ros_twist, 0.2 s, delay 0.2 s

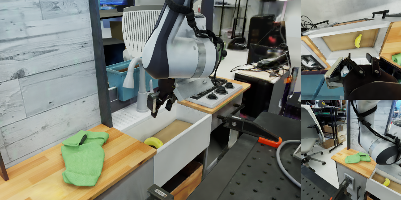R 653 -257 53, 32 -9 -94, 15 99 -4, 60. Camera 194 333 437, 59 -69 -42, -76 -65 0

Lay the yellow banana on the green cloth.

twist: {linear: {x: 0.000, y: 0.000, z: 0.000}, angular: {x: 0.00, y: -0.01, z: 0.00}}
gripper: {position: 0.060}
